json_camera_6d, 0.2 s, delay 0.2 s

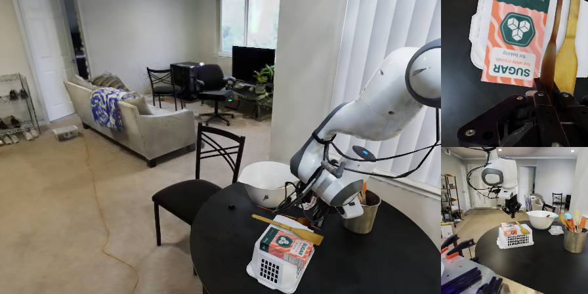R 311 265 985, -19 72 66, 42 -55 72, 8. Camera 904, -1 -91 -41
{"arm": {"position": [0.311, 0.265, 0.985], "rotation": [-0.886, -0.418, 0.199, 0.421, -0.548, 0.723], "gripper": 0.008}}

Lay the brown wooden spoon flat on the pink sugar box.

{"arm": {"position": [0.308, 0.313, 1.002], "rotation": [-0.926, -0.332, 0.181, 0.360, -0.631, 0.687], "gripper": 0.000}}
